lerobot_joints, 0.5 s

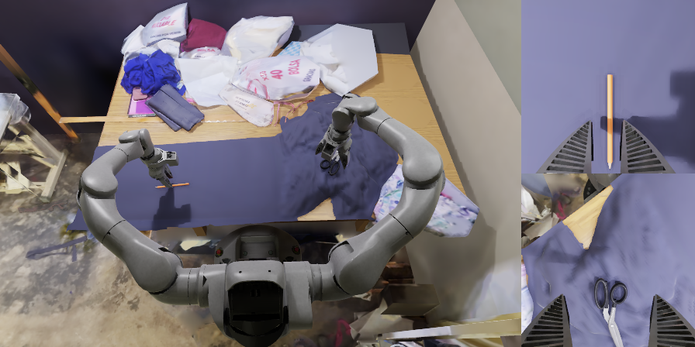R joints 45 -50 -142 -88 9 28 67, 539 -316 208, 8 -6 -99, 57 82 0, 118. L joints -23 52 141 -73 -36 10 -58, 544 395 46, 1 -8 -100, -100 -9 0, 40. Camera -133 -15 1285, 49 -1 -87, -2 -100 -1
{"right_j1.pos": 44.6, "right_j2.pos": -49.9, "right_j3.pos": -141.6, "right_j4.pos": -88.1, "right_j5.pos": 8.9, "right_j6.pos": 28.3, "right_j7.pos": 66.6, "right_grip.pos": 98, "left_j1.pos": -22.9, "left_j2.pos": 51.7, "left_j3.pos": 140.8, "left_j4.pos": -72.7, "left_j5.pos": -35.9, "left_j6.pos": 9.8, "left_j7.pos": -57.8, "left_grip.pos": 33}

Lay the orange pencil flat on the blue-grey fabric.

{"right_j1.pos": 44.5, "right_j2.pos": -49.9, "right_j3.pos": -141.6, "right_j4.pos": -88.1, "right_j5.pos": 8.9, "right_j6.pos": 28.3, "right_j7.pos": 66.6, "right_grip.pos": 100, "left_j1.pos": -22.4, "left_j2.pos": 51.2, "left_j3.pos": 140.7, "left_j4.pos": -74.3, "left_j5.pos": -36.4, "left_j6.pos": 11.3, "left_j7.pos": -56.3, "left_grip.pos": 19}
